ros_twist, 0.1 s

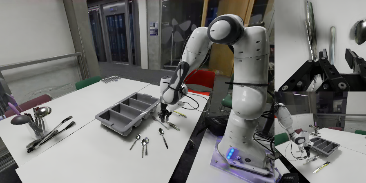R 424 -43 63, 0 0 -100, 35 94 0, 40. Camera 74 717 689, 56 -71 -42, -80 -60 -6

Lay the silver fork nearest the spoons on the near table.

twist: {linear: {x: 0.000, y: 0.000, z: 0.000}, angular: {x: 0.00, y: 0.00, z: 0.00}}
gripper: {position: 0.040}
